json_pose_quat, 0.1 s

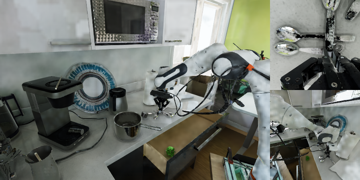R 531 -399 22, 0 0 -100, 99 -14 0, 14. Camera 327 536 547, 40 -85 -36, -91 -42 0
{"arm": {"position": [0.531, -0.399, 0.022], "rotation": [0.001, 0.756, 0.655, -0.001], "gripper": 0.014}}

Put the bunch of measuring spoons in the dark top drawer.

{"arm": {"position": [0.528, -0.398, 0.043], "rotation": [0.001, 0.756, 0.654, -0.001], "gripper": 0.000}}
